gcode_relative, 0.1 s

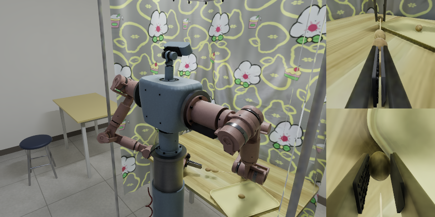R 412 -203 50, -1 -1 -100, -83 -56 1, 21. L 264 13 60, 56 -81 -19, -82 -57 0, 1. Camera -629 -745 834, 59 74 -33, 78 -62 0

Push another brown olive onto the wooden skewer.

T1 G91 G1 X-0.6 Y0.9 Z3.0 A0.0 B0.0 C0.0 S16.8
T2 G91 G1 X0.0 Y0.0 Z0.0 A0.0 B0.0 C0.0 S0.0
